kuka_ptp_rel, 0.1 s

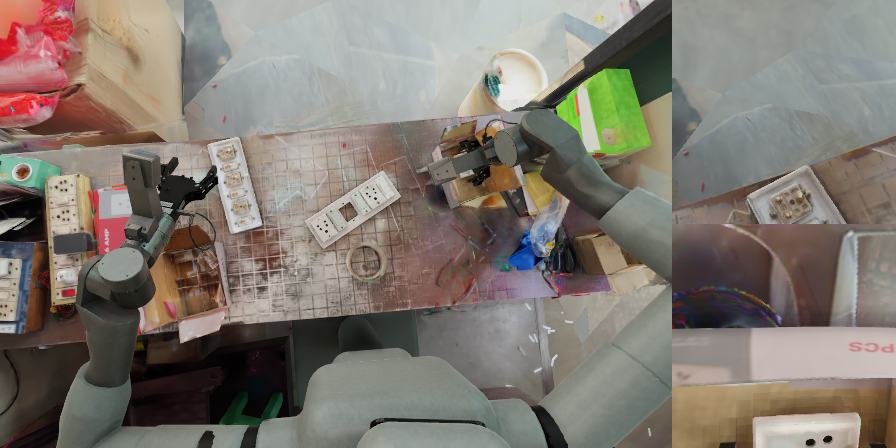R joints 108 46 -129 -87 22 16 59, 474 -268 38, 9 2 -100, 97 24 9, 68. L joints 13 65 -21 -125 -80 55 12, 467 330 195, 78 -23 -58, -28 -96 0, 70. Camera 266 72 927, 10 -2 -100, -7 -100 1

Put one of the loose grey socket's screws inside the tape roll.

R: PTP_REL {A1 1.54, A2 0.52, A3 0.19, A4 -0.71, A5 0.14, A6 0.19, A7 1.33}
R: GRIP(69.8)
